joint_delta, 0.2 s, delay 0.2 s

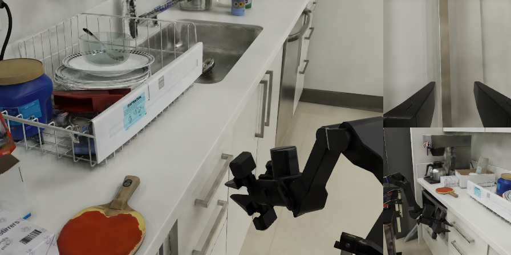R joints -36 165 93 46 -24 70, 538 -299 -107, 91 -15 -39, -41 -9 -91, 32. Camera 60 541 571, 51 -72 -46, -81 -58 0

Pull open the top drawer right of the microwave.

R517550626424507507499
